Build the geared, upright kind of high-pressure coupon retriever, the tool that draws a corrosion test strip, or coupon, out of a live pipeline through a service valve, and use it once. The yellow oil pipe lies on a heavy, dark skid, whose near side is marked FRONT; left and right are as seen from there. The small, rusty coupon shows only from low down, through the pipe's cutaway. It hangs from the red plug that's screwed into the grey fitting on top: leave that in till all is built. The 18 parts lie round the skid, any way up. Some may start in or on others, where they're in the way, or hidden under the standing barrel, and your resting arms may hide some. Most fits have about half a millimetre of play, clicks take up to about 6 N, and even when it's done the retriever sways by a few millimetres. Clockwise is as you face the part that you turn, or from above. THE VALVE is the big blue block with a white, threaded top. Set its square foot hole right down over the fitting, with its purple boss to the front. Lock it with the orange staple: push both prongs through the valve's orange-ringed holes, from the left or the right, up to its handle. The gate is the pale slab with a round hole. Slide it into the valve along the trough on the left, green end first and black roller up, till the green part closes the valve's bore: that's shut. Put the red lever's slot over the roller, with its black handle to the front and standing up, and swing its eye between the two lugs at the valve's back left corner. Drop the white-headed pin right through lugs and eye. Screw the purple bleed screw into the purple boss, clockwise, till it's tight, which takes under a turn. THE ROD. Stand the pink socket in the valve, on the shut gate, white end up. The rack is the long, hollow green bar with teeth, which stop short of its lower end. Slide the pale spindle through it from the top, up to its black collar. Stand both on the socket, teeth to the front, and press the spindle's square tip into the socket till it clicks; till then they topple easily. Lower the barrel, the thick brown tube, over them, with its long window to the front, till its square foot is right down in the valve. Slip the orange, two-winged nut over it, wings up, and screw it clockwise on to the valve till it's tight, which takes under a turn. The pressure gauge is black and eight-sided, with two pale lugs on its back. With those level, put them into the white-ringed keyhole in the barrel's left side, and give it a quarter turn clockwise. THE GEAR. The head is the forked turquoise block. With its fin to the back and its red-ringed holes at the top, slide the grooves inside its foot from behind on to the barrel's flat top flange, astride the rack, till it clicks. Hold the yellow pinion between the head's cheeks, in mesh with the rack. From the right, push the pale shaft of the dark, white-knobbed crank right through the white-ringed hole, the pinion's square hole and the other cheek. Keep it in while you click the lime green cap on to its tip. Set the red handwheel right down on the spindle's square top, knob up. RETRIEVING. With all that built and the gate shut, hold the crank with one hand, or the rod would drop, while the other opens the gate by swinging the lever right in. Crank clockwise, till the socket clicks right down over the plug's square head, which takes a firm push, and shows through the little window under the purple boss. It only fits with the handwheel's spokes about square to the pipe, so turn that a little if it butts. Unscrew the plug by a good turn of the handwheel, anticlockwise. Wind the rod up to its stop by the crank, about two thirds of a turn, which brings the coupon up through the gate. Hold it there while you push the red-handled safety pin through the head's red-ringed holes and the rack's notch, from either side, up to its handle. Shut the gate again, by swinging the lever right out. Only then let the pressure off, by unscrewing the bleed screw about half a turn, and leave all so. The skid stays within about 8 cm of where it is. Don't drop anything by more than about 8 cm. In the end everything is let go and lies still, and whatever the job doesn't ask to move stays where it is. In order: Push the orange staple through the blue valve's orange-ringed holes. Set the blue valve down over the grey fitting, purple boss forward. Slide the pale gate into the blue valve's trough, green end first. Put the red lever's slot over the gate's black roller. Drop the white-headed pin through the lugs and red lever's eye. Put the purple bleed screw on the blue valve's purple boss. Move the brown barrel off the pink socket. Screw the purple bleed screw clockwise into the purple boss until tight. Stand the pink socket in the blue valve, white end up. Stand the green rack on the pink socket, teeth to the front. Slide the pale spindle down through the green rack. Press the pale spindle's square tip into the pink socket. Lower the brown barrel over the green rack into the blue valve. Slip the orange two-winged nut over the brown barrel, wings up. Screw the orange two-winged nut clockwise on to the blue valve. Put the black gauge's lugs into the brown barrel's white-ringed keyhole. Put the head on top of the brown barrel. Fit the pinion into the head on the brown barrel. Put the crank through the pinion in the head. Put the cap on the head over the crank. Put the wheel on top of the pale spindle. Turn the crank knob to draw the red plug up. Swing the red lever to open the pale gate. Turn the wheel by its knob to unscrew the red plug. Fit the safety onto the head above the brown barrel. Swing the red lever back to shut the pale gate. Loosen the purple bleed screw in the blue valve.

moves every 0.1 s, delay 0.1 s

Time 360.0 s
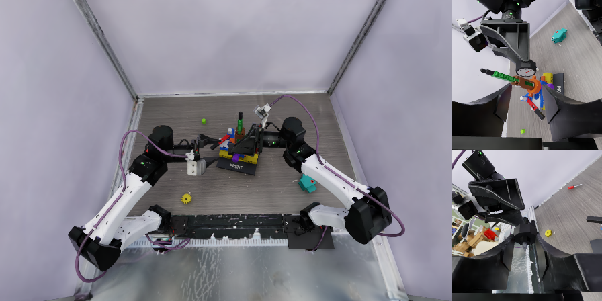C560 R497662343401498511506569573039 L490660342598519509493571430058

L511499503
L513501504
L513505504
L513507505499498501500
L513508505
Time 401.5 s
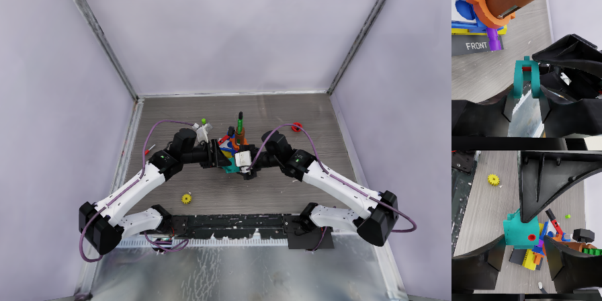C560 R500686341411545511488455589068 L494685341581549532557423472042

R522496493499498498500 L503496502
R529489492499498499500 L502497502
R531482490499497501500 L501499502
R527481499495504511507 L484494486504496505490
R525486509490510520507 L467490470506492509490
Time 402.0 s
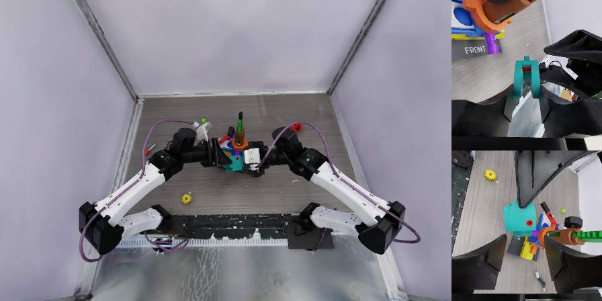C560 R509681342411544515492453588069 L495683342582547533556423470042

R526494517486516526512 L462467472514487513490
R525501520483518529508 L464450483520483515490
R523501521482518531512 L479441509522481517490
R523497522483518532508 L490440528523480518490
R521495520485517531505 L496449542522478520490
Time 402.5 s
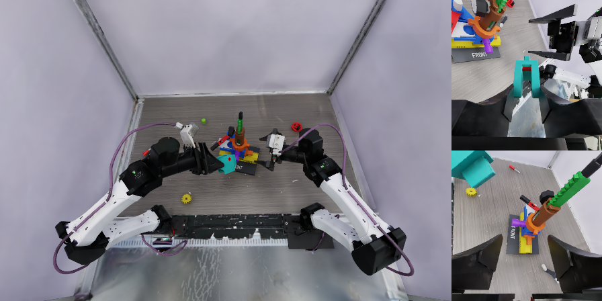C560 R521678351409523534524464590083 L488663331579539547559432458042

R519495518486515529500 L501454549522478520490
R517498515488513525500 L504454553522479520490
R516503514488512522500 L504451554523480518490
R510505509491508516500 L507450556524480517490
R504505503494504510500 L508452556525481516490
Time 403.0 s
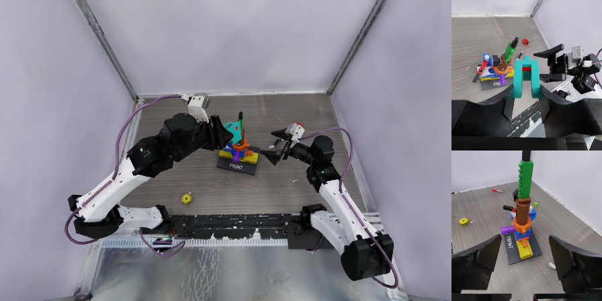C560 R530677360416501554554490584088 L495639349560534572578457455042

R500506500496501506500 L511453559526480516490
R500509499496501503500 L515455563527480515490
R500512499496501502500 L521464565528480512490
R500514499495501502500 L523472565529481509490
R500512499496501501500 L516492555525483507490
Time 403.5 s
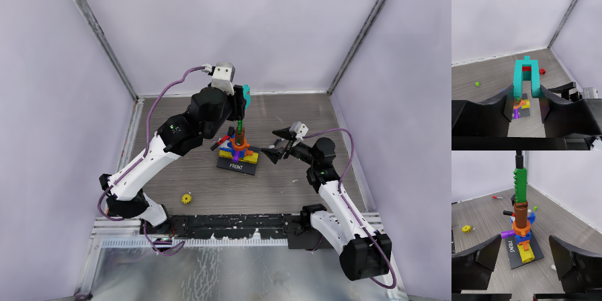C560 R530675361417496556556494583088 L504625369544519588589480460042

R500507500 L511505545521485506490
R501502501 L502524532515487506490
L498533525510488506490
L495524518506491503490
L492507511504493501490
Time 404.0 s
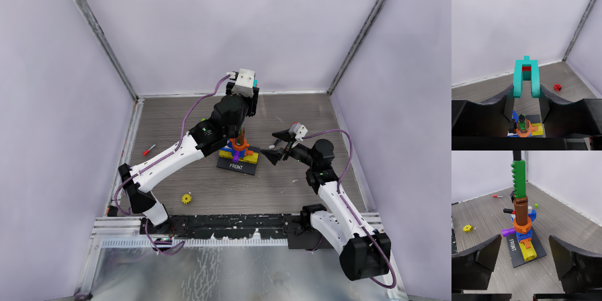C560 R531678360418497557557498582088 L512632382533503594594498467042

L490493508504494498490
L490493507503494498490
L491498506501494500490
L491501506500495501490
L492503505500496501490
